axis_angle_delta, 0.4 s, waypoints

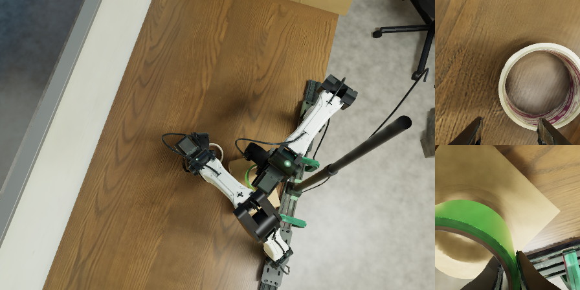R 130 -20 162, 16 -11 -98, -29 -95 6, 10. L 350 -7 66, 8 -28 -96, -94 -34 2, 43. Camera 231 225 1322, 6 -23 -97, -96 -27 0

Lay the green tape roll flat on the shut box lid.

right position: 0.0 1.4 0.9; rotation: 0.78 -0.56 -0.28 3.0; gripper: 0.0
left position: 1.3 -1.1 1.2; rotation: -0.73 -0.55 -0.42 3.7; gripper: 4.4
